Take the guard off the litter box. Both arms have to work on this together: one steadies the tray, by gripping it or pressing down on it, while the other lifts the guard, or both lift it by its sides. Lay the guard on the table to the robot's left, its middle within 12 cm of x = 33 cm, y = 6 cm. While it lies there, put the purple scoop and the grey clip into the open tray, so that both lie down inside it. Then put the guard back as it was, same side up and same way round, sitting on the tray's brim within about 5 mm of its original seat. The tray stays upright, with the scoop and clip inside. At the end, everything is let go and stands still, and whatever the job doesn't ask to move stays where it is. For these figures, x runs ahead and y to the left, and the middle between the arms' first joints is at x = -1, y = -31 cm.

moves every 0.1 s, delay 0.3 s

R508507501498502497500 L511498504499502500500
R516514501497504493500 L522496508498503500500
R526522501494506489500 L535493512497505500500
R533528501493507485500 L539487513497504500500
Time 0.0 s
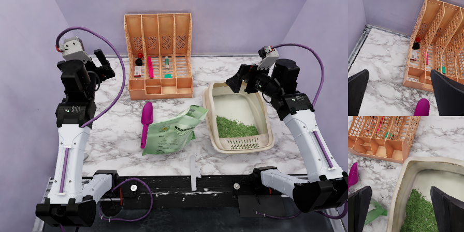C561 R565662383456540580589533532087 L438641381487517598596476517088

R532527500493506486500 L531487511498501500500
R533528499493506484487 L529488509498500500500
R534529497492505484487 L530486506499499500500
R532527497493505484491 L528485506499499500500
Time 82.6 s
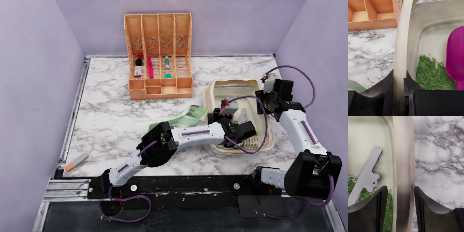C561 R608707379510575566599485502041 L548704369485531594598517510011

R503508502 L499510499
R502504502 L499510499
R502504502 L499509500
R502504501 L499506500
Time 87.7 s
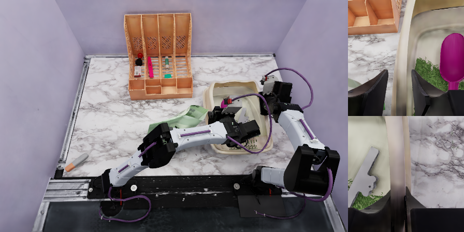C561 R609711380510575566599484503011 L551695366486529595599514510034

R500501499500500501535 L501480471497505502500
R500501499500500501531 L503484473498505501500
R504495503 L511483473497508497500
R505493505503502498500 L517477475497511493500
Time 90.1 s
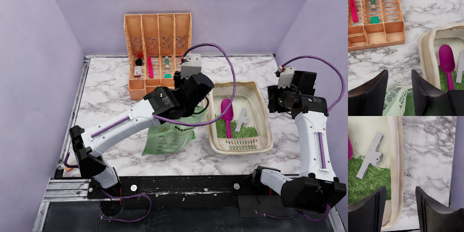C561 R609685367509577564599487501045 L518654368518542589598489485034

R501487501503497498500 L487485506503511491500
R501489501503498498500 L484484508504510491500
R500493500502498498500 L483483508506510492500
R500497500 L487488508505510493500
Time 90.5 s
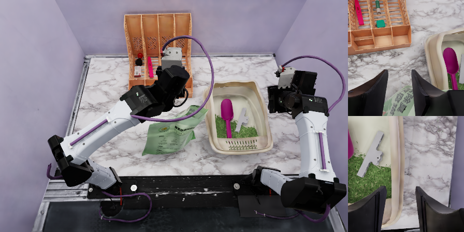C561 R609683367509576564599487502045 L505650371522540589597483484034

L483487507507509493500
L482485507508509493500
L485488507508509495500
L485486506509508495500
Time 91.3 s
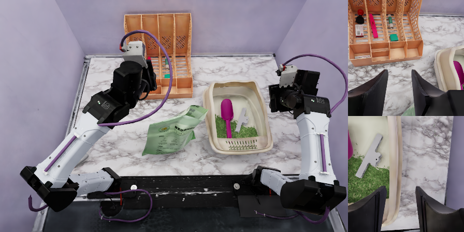C561 R609681367509575566599485504045 L483644374524528593596476483034

L502490504507509498500
L504492504506509499500
L504492504506508499500
L505492503506508499500
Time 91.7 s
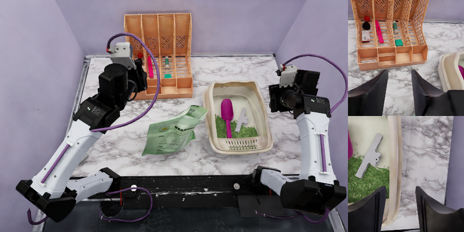C561 R609681367509575566599485504045 L477643374523523594595476482034

L505492503506508499500
L504492503506507499500
L506492504505507499500
L510493504504507499500
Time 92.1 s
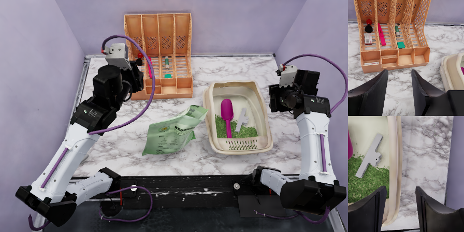C561 R609681367509575566599485504045 L474643374523521595595476482034

L512493504504508499500
L513494504504508499500
L513494504503508499500
L512495504503507499500
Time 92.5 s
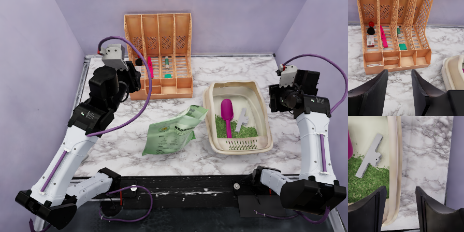C561 R609681367509575566599485504045 L473642374523520595595477482034

L511495504503506499500
L509497504502505499500
L506500503501504500500
L503502502
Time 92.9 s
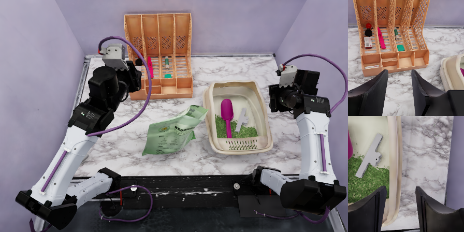C561 R609682367509575565599485504045 L475641374527517595594476477034

L502502500
hold
hold
hold
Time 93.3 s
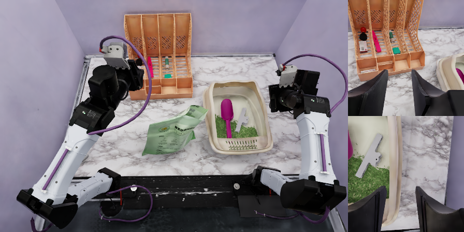C561 R609682367509575565599485504045 L476641375530516594594476474034

hold
hold
hold
hold
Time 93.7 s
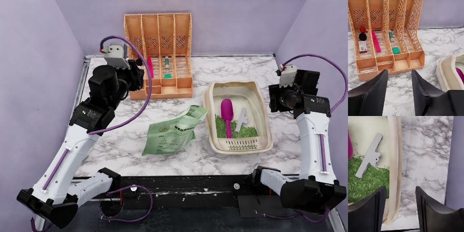C561 R609682367509575565599485504045 L476641375530516594594476474034

hold
hold
hold
hold
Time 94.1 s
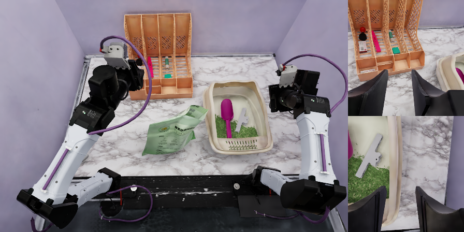C561 R609682367509575565599485504045 L476641375530516594594476474034

hold
hold
hold
hold
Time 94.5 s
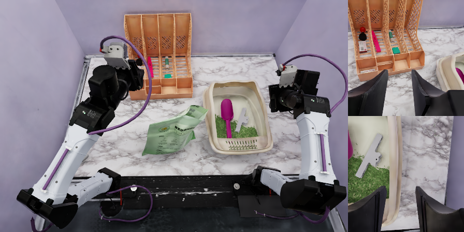C561 R609682367509575565599485504045 L476641375530516594594476474034

done
